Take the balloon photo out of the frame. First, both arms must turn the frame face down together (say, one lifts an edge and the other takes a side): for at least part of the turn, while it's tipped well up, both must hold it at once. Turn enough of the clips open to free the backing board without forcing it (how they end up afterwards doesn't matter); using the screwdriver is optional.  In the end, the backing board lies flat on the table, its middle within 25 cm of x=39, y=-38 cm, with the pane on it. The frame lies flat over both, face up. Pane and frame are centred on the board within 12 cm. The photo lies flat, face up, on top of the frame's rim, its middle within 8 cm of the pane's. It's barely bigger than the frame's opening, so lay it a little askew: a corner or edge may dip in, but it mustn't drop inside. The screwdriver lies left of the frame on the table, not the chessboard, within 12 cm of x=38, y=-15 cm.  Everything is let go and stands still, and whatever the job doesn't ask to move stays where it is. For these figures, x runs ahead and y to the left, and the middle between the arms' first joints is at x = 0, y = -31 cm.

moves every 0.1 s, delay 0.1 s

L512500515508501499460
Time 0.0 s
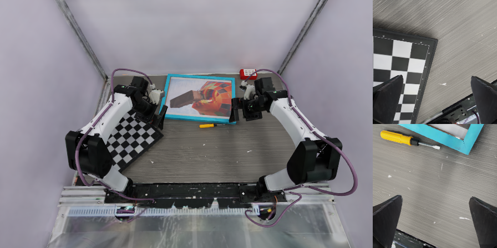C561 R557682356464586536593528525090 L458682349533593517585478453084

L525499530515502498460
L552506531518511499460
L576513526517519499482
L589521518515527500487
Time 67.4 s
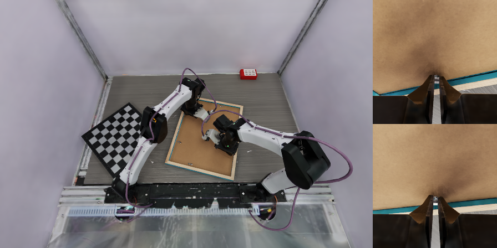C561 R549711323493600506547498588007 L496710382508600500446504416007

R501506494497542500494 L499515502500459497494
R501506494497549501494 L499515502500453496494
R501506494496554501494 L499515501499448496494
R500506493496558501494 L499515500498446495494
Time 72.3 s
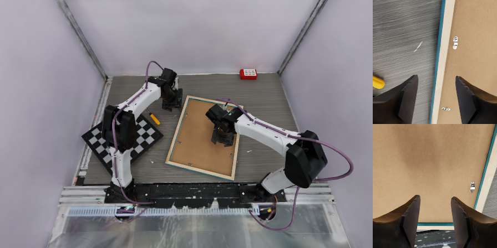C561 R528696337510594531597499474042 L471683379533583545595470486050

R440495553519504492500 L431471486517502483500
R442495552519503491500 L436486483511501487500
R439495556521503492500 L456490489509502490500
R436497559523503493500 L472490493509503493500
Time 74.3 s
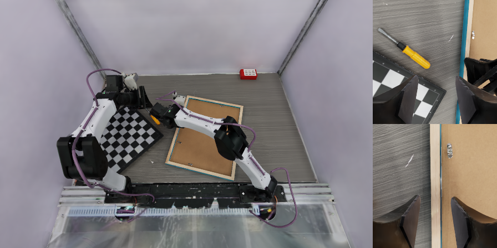C561 R485702367519571568597500474042 L447676373543570557589458483050

R501496500
R500495500
R500495500
R497503502501500502500
R493511504502499503500
R495516503501499502500
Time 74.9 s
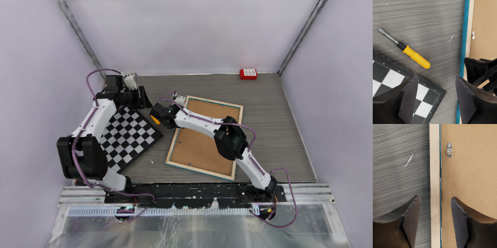C561 R485704367518571568597500474042 L447676373543570557589458483050

R497517502
R499514501500499500500
R500512500499499499500
R500508500
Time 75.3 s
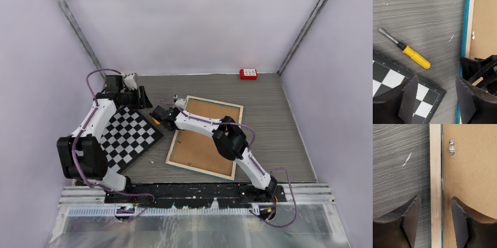C561 R485707367518571569597501474042 L447676373543570557589458483050

R499506500
R500506500
R500506500
R500506500
R500506500
R500506500
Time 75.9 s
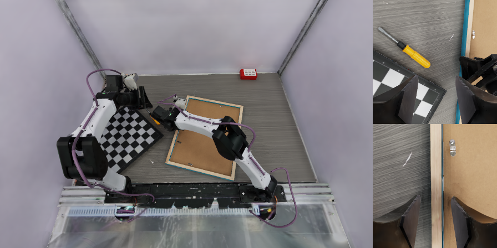C561 R485707367517570569597501474042 L447676373543570556589458484050

R500506500
R500506500
R500506499
R500506499
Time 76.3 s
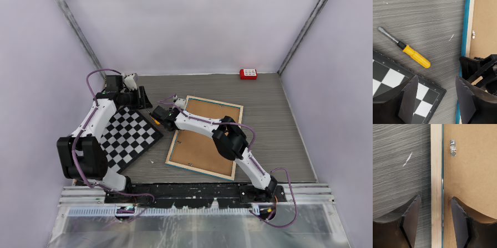C561 R485707367517570569597501475042 L447676373543570556589458484050

R500506499
R500505499
R500503499
hold
hold
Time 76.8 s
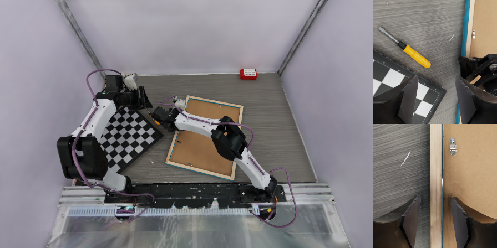C561 R485709367518571568597500475042 L447676373543570556589458484050

hold
R499504499
R499510499
R500510499
R501509499
R501509499
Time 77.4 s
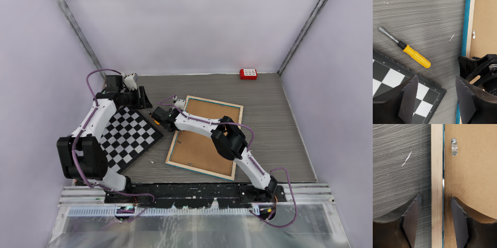C561 R485709368518570569597500475042 L447676373543570556589458484050

R501509498
R501509498499501500460
R501509498499501500460
R499508498499501501472
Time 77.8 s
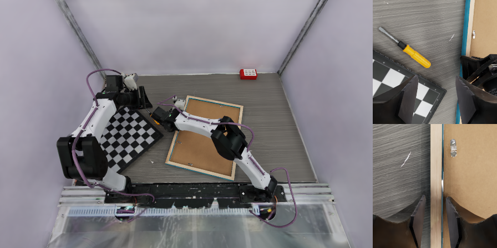C561 R486709368518570569597499475014 L447676373543570556589458484050

R499508498498501501487
R499508498498501501487
R499508498498501501487
R497508498498500502490
R495508498498500503490
R498493498499500505490
R501477497501501507490
R501478497501500507490
R500478496500500506490
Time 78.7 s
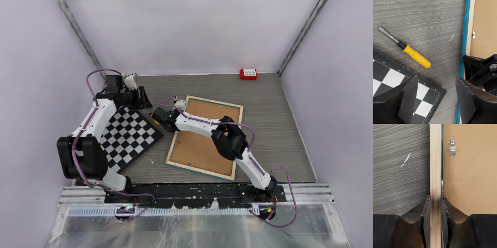C561 R486709367517570570597501475014 L447676373543570556589458484050

R499479498500500505490
R498479499500500505490
R498479499500500505490
R498478498500500505490
R498479499500500505490
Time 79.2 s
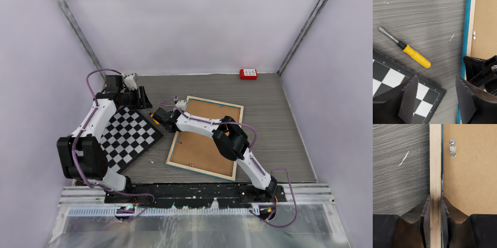C561 R486709367516571569597501476014 L447676373543570556589458484050

R498479500500500505490
R497480502502501504490
R498482504503501503490
R498486505504501501490
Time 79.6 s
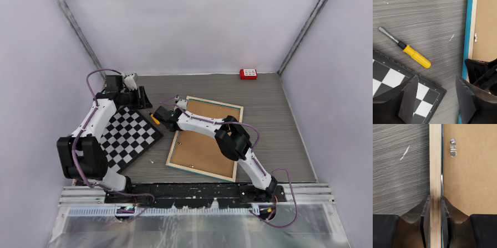C561 R486706365513573567597504476014 L447676373543570556589458484050

R499490505504501500490
R499493506504500499490
R499493505503500499490
R499493505503500499490
R499494505503500499490
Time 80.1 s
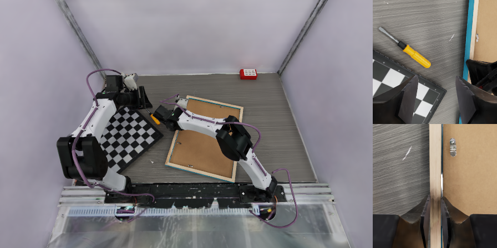C561 R485705365513573567597506475014 L447676373543570556589458484050

R500496505503500499490
R501498504503500499490
R502498504503500499490
R501498504
R501499504
R501499504
R501499504
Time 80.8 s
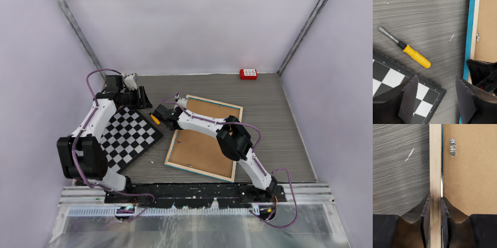C561 R485704366513573568597506475014 L447676373543570556589458484050

R501499503
R501500502
hold
hold
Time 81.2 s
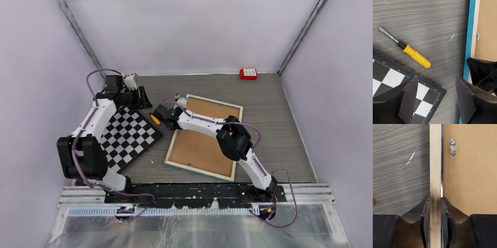C561 R485704367513571569597506475014 L447676373543570556589458484050

hold
hold
hold
R496496499499500502490 L504491497497501487500
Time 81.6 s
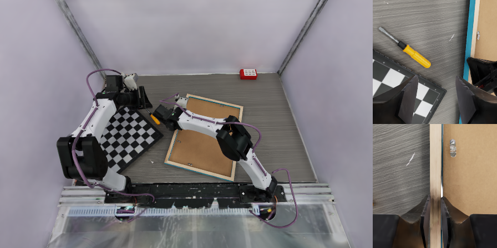C561 R485704367513570570597506475014 L447676373543570556589458484050

R492492499499500505490 L508482494495502473500
R486478501500500510490 L505475491493501466500
R480464503502500515490 L504472490493501464500
R475448504503500521490 L505471486494502466500
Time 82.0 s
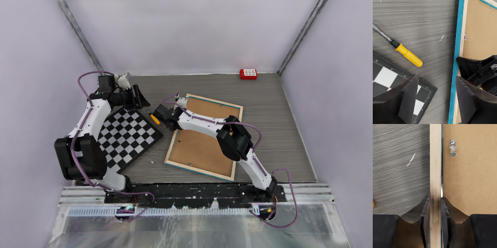C561 R485702367512570570597508475014 L444672372556561556578439489050

R471436505504500525490 L504470484494503466500
R469431505504499528490 L503469480494503467500
R469432505504499529490 L502466478495503468500
R470436504504498528490 L503463476497502469500
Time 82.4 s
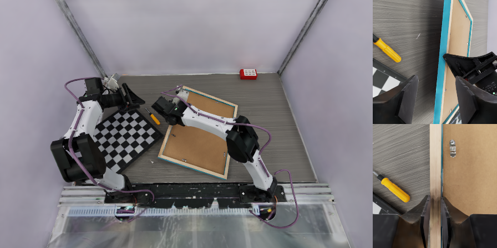C561 R478681369496565576591533476014 L442664368570545555556417497050

R471439504503498528490 L504458475499502471500
R472439504504497529490 L505454475502502472500
R473435504504497530490 L505451478505502474500
R476432503505496532490 L509457475502502475500
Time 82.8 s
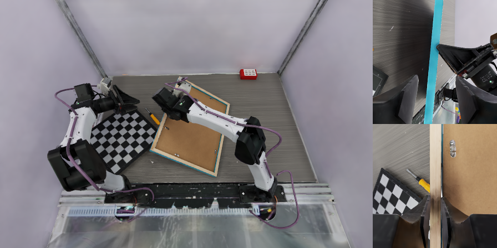C561 R474669371486559579584549478014 L441656362576529558537407499050

R480430501506495533490 L512461472500502476500
R488431498506494533490 L517464471498502476500
R496435495506493532490 L520466472498501477500
R507442491506493530490 L525465476501500478500
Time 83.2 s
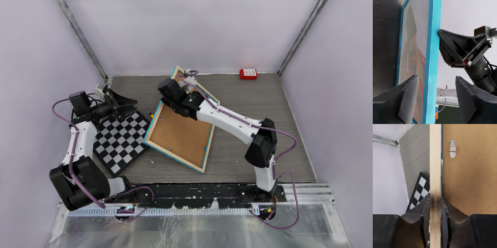C561 R474651371473548584569570482014 L445648354579513560515401502050

R514446489506492529490 L528464479504500480500
R519449487506491529490 L534468484504499481500
R520447486507490530490 L537473489503498482500
R520453486507490530490 L539478494502497483500
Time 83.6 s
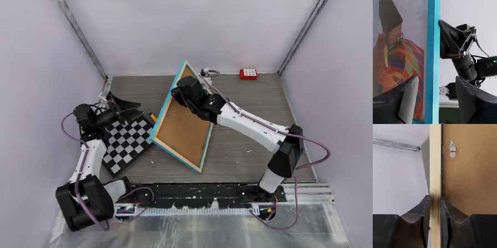C561 R489641368466538586553583485014 L456642346580498560495400503050

R519461485507490528490 L538481498501496483500
R516471485506490525490 L539483502501496484500
R512478486505490522490 L539484504502495485500
R506483489504490519490 L538486505501496486500
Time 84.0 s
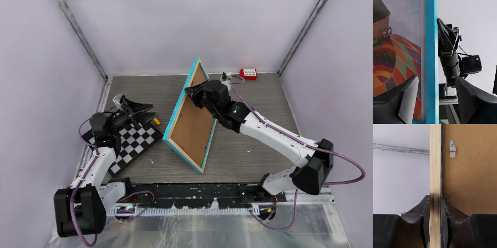C561 R501637365462529588541590488014 L469640343581489558483401504050

R502490491502490516490 L536489506501496488500
R494494494501490512490 L531496509499497490500
R490497495500490510490 L528501510497497492500
R485499497499490508490 L521504509497498494500
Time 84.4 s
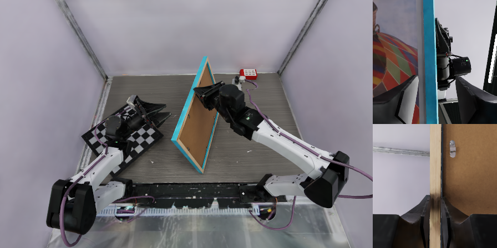C561 R507635363461523589534594490014 L480639343580483557475403506050

R483499498499490507490 L516503506497498496500
R481500499499490506490 L509501505499498497500
R481500499499491506490 L505500504
R481500499499491506490 L503500503
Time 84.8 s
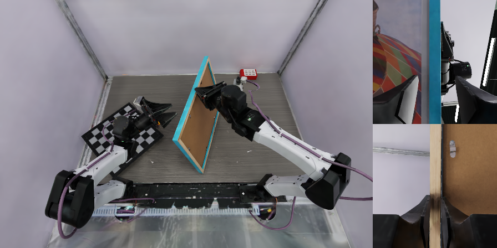C561 R508635363461523589533594491014 L484639344579483558473404509050

R481500499499491506490 L503501503
R481500498499491506490 L503500502
R482500498499491505490 L504500502
R484499496499492504490 L503501501
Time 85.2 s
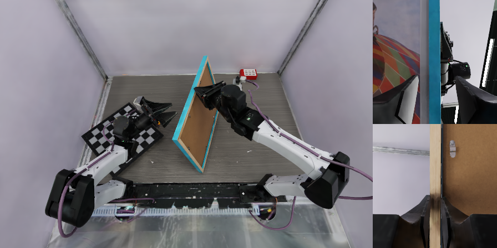C561 R506635364458522588531595492014 L484640345579482559472404509050

R488499495499493503490 L502500500
R492500495498495502490
R494500496498496501490
R497500497
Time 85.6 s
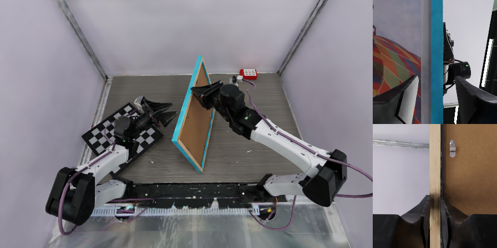C561 R503634363453521586529595493014 L484639345579481559471405508050

R499500498
hold
hold
hold
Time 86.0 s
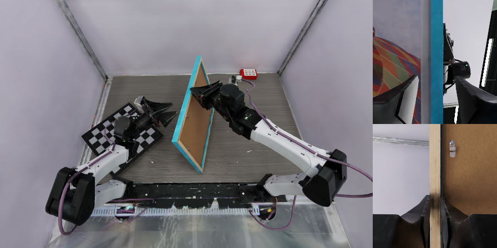C561 R503634363452521585529595493014 L485640345579481559471405508050

L509497501500496505500
L518494503501491511500
L527490497502494510500
L529481494505496507500
L519485498504497505500
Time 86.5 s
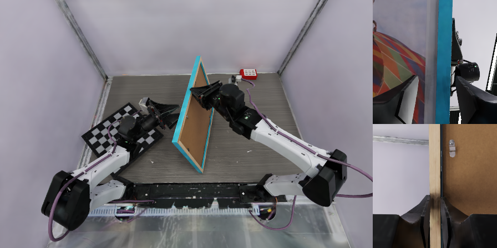C561 R503634362452522585530595492014 L493638342579486560477403508050

L511491502502497504500
L506491502503499503500
L505489500504500502500
L504487498505502501500
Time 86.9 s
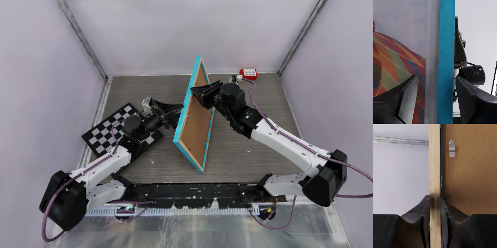C561 R503634363452522585529595492014 L494639343577489563479403509050

L504486497505502501500
L503487497505503501460
L501487498505503501460
L499489498504502501461
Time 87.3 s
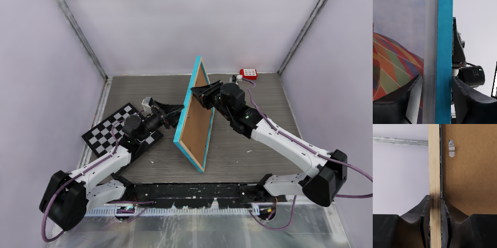C561 R504635363453522585530595492015 L494637343576486564477403506020

L498498498502503503480
L499498498502503503480
L499498498502503503480
L500497496502504503490
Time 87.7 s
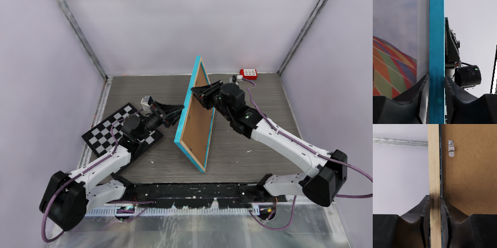C561 R504635363453522585530595491015 L494637343576486563477403506020

L500498497502503503490
L501498497501503503490
L501498497501503502490
L501498497501503502490
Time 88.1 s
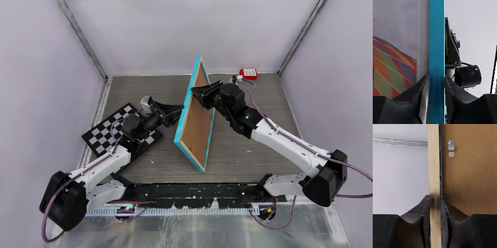C561 R504635363453522586529595491015 L494637343576486563478403506020

L501498497501503502490
L501498497501503502490
L502499496
L502499496
